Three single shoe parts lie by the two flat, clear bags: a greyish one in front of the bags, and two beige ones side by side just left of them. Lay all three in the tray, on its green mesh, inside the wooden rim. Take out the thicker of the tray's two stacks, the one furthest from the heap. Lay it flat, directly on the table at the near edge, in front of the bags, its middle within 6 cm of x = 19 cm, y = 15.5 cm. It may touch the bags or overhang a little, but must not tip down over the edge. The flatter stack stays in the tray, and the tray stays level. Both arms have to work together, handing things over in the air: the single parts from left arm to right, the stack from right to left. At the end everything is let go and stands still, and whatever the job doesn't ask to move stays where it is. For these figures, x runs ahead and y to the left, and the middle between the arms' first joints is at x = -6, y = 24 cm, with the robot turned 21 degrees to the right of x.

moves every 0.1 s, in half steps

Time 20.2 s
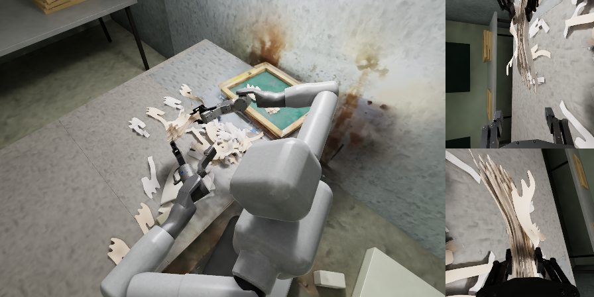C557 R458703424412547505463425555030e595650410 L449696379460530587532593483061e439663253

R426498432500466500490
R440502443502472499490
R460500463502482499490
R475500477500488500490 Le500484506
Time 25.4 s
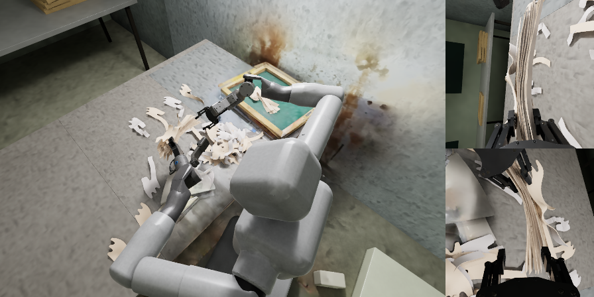C557 R472698410424560476441449562052e601653407 L443705392463531588539591484026e441664261

R536512440464500470500 L534522407500520503490
R536518440464500470500 L543522391500524503490
R535524443465498469500 L545534377500524503490
R535530443467498471500 L546536376500524503490e510492370
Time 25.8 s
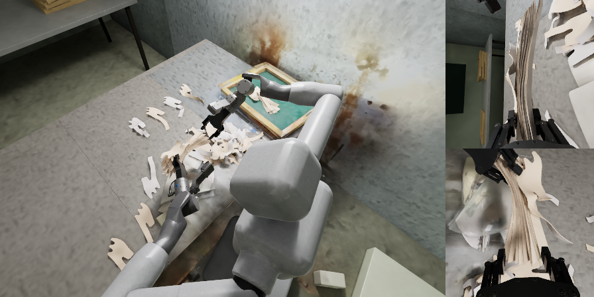C557 R479701398437566459433480571052e600652407 L451709371478529593533592479026e439661239

R530534455473500475500 L543546373497524503490e521496371
R528534462479500479500 L545550374498524501490
R517524474484500485500 L543558376497522500490
R511516482489500491500 L542556377498520501490
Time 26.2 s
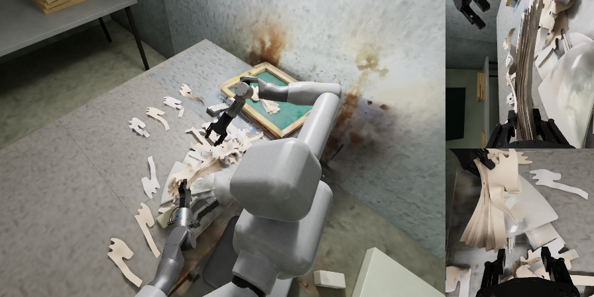C557 R484706392445567450431498573052e598651408 L461719346495529595526593473026e445660215

R506510492495500494500 L540556384498518501490
R505508496 L541558388497518500490
R503506497 L534550407497514500490e561512421
R503504497 L524542424498510501490e556516433
